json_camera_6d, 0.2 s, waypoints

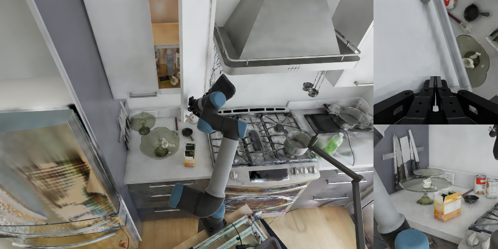R 21 -89 1325, -44 10 89, 46 88 13, 1. Camera 1503, 0 -68 -74
{"arm": {"position": [0.021, -0.089, 1.325], "rotation": [0.770, -0.473, 0.429, 0.465, 0.876, 0.131], "gripper": 0.001}}

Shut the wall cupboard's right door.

{"arm": {"position": [-0.062, -0.127, 1.358], "rotation": [0.899, -0.325, 0.295, 0.314, 0.946, 0.085], "gripper": 0.000}}
